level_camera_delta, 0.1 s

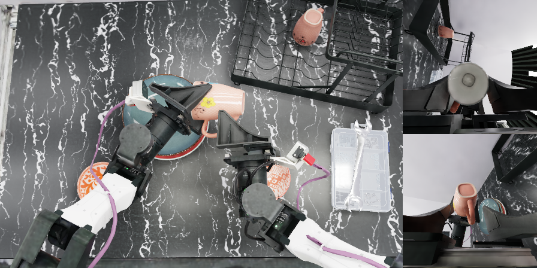R 64 801 230, -1 2 100, 32 95 -2, 90. L 9 811 290, 61 2 79, -18 -97 16, 80. Camera 1025, 0 97 25, 100 0 0

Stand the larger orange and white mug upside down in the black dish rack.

R504496536498500499501 L500500500500500500459
